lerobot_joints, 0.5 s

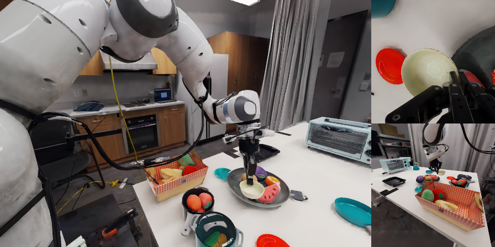R joints 15 42 -20 -98 -1 124 49, 607 -83 105, -24 -25 -94, 73 59 -34, 4. Camera 114 -322 486, 60 75 -28, 78 -63 -3
{"j1.pos": 15.2, "j2.pos": 42.1, "j3.pos": -20.5, "j4.pos": -97.7, "j5.pos": -1.4, "j6.pos": 124.3, "j7.pos": 49.4, "grip.pos": 4}

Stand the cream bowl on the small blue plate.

{"j1.pos": 20.4, "j2.pos": 51.0, "j3.pos": -13.7, "j4.pos": -76.9, "j5.pos": -4.3, "j6.pos": 114.8, "j7.pos": 42.8, "grip.pos": 0}
